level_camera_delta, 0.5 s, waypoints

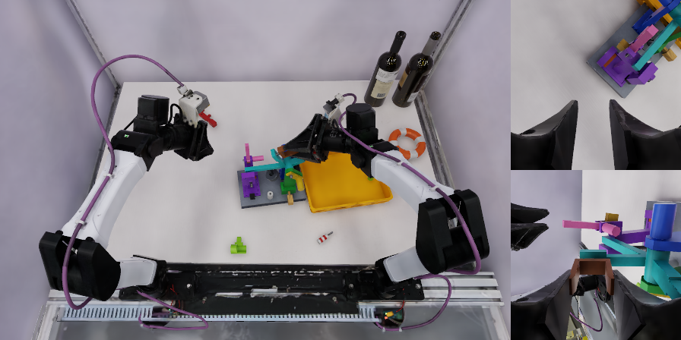R 76 755 489, -85 36 38, 41 91 5, 37. L -151 737 487, 58 63 52, 76 -20 -61, 27. Camera 970, -2 87 49, 100 3 0

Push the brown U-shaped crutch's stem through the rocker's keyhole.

R492504499500501499463 L500501499499500500501
